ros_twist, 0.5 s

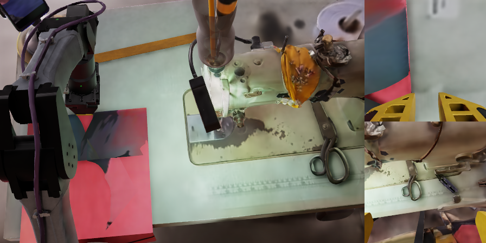R 274 -277 298, 45 -1 -89, -2 -100 -1, 93. L 415 288 18, -8 20 -98, 99 11 -6, 17. Camera 5 4 863, 40 7 -91, 3 -100 -7

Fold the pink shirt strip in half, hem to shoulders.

right_twist: {linear: {x: 0.000, y: 0.000, z: 0.000}, angular: {x: 0.00, y: 0.00, z: 0.00}}
right_gripper: {position: 0.093}
left_twist: {linear: {x: -0.026, y: -0.002, z: -0.004}, angular: {x: 0.00, y: 0.01, z: 0.00}}
left_gripper: {position: 0.032}
